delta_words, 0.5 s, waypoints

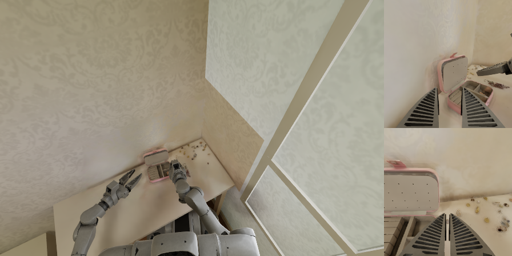R -135 1147 637, -25 53 81, 95 -1 30, 6. L -351 1102 533, 49 24 84, 86 0 -50, 46. Camera 1214, -1 78 63, 100 1 0

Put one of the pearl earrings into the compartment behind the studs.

R left 48 down 7 near 5 tipaway 0 close 3 L right 0 tipaway 0 open 1
